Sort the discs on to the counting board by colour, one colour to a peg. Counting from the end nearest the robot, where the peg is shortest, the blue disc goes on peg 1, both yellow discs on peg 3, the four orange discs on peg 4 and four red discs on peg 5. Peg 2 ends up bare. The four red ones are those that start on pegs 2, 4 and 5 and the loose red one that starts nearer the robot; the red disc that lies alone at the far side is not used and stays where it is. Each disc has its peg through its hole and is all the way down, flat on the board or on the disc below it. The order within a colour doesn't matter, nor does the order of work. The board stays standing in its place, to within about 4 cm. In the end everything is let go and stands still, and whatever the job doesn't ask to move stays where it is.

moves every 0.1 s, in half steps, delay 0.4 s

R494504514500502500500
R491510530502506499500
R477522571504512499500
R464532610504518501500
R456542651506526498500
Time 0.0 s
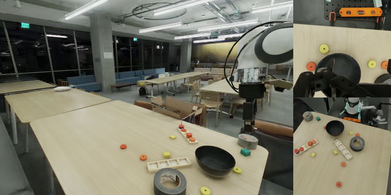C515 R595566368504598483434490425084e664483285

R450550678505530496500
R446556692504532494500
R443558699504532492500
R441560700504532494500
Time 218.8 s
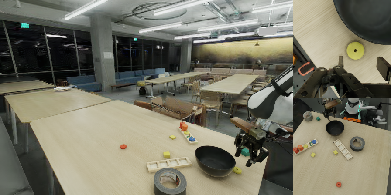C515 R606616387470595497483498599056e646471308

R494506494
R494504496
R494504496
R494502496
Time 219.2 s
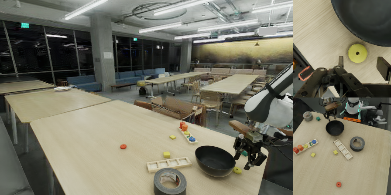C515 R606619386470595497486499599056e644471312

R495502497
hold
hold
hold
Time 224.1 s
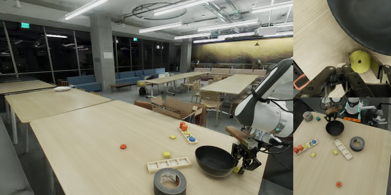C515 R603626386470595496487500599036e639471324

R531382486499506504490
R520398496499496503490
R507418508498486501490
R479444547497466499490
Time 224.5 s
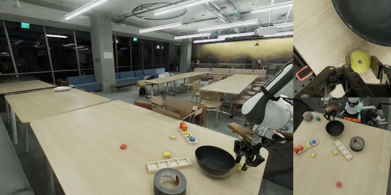C515 R606620386471596496485500599036e643471315

R460464584494450496490
R441482622494432494490
R428500647491422492490
R418516663489418491490
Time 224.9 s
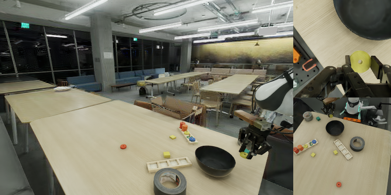C515 R609606387468595497481497598036e649474298

R414526671488416489490
R409530674488414489490
R407528675489412491490
R404526676489412493490
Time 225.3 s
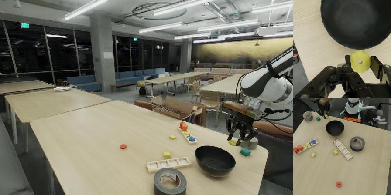C515 R601599402470595491452493588036e645472311

R400524673490414495490
R397524670490414495490
R397526668488414495490
R408538652488422495490
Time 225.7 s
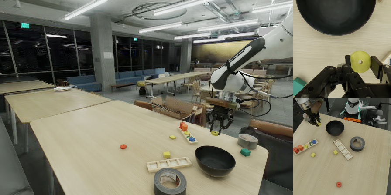C515 R590600425480596480420496560036e626474337

R424550636490430495490
R447564601490442495490
R461570574492452494490
R477564545492466494490
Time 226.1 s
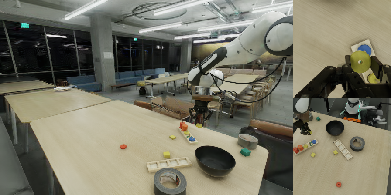C515 R576600448491596474403498523036e610487358

R485556524492476496490
R489542510492484496490
R492532502493490498490
R493520498493492498490
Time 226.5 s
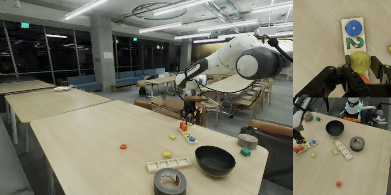C515 R569607463500596472400499496036e602503372

R492512496493494498490
R492508494493494498490
R492506494493496498490
R493508492493496498490
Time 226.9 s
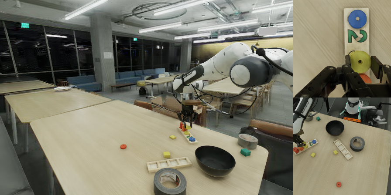C515 R568613466503596472401499489036e600509375

R493508492493496498490
R494510494495496497490
R497508497
R498504501
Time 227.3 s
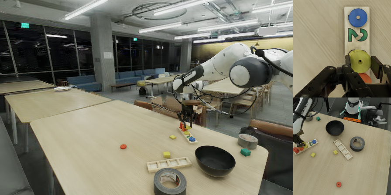C515 R568614466503596472401499488036e600509376

hold
hold
hold
hold
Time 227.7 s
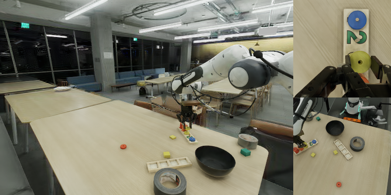C515 R567615465504595469401500487036e600511377

hold
hold
hold
hold
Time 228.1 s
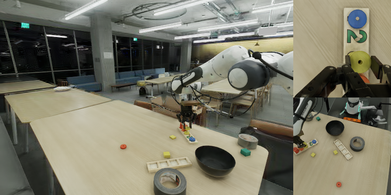C515 R567615465504595469401500486036e599512377

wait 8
R501504496
R503510495
R503514497
R502516499
R501516504
R500518506
R499518509
R499520511504500501490
R498520513
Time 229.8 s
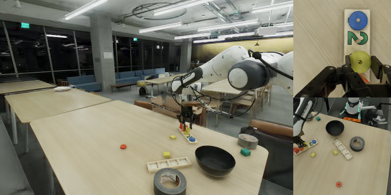C515 R567616465504595468401500486036e599512377

R499522515507500502490
R497522518507502502490
R496522520509502501490
R497524522509502501490
R495524525509502503490
R495526525509502503490
R495526525509502503490
R497530518507500502490
R498530507503500501490
R497528503
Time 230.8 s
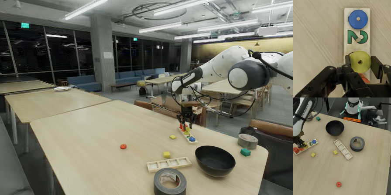C515 R567616465504595469401500487036e599512377

R496526501500500500490
R497522503
R497520505
R498516507
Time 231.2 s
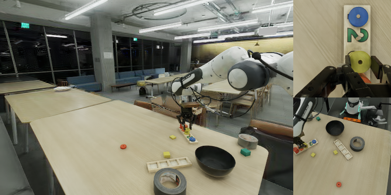C515 R567618466504595470401500487036e599512377

R498514507
R498512507
R498512507
R496512508
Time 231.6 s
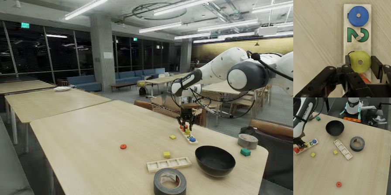C515 R567619465504595469401500486036e599513378

R497510509
R496506508
R498502507
R497500505
R497500505
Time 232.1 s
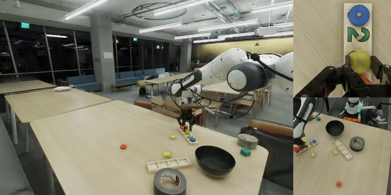C515 R567620465505595469401500486036e599513378

R497498505501500502540
R497498503501500502540
R499484503501500502540
R497472499498500501534
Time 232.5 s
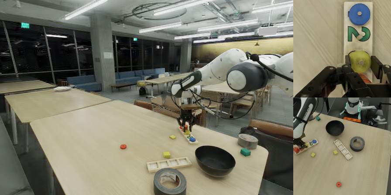C515 R567621465505595470401501486036e599513378

R499440498498500501525
R501412496498500501517
R505402490496502499508
R510400484
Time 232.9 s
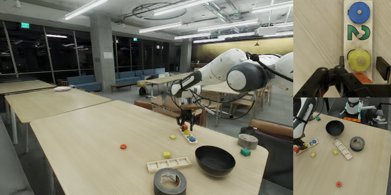C515 R567621466504596471401500486058e599513378

R511416482495502497500
R513432481494502496500
R515450481494502494500
R515460481494502494500
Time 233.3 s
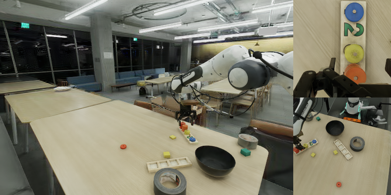C515 R565612468503596473401499486079e600511377

R515470482494502494500
R515478482494500494500
R515480482494500494500
R515482482494500494500
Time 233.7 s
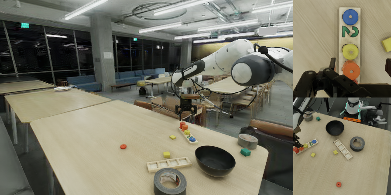C515 R565604468501596473401497486079e601508375

R515482482494500494500
R516482484494500494500
R513484487496502495500
R508488491
R504494494
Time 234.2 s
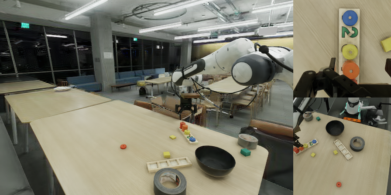C515 R565603468501596473401498486079e601507375

R501498496
hold
R499504498
R499504498
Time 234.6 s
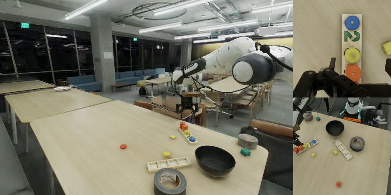C515 R567600466503596471401499487079e601507375

R499504498
R499504498
R499504498
hold
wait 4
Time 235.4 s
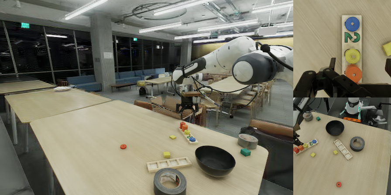C515 R567600466504595470401500487079e601506375

hold
hold
hold
hold
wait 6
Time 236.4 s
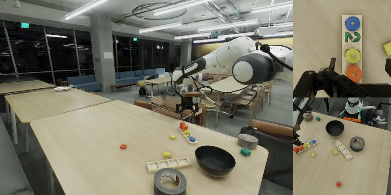C515 R567600466504596471401500487079e601506375

done
